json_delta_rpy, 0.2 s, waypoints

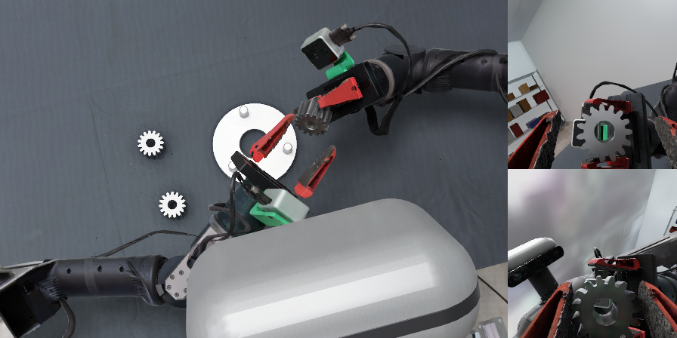R 342 -84 262, -26 76 60, 3 63 -78, 42. L 310 -65 275, 54 -80 25, -65 -59 -48, 66. Camera 156 44 1018, 18 -5 -98, -26 -96 0

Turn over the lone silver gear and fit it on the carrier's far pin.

{"right": {"position": {"x": -0.1, "y": -0.1, "z": -0.1}, "rotation": {"roll": -0.1, "pitch": -0.1, "yaw": 0.0}, "grip": 0.31}, "left": {"position": {"x": 17.2, "y": -12.9, "z": -7.3}, "rotation": {"roll": -0.4, "pitch": -0.7, "yaw": -0.1}, "grip": 0.31}}
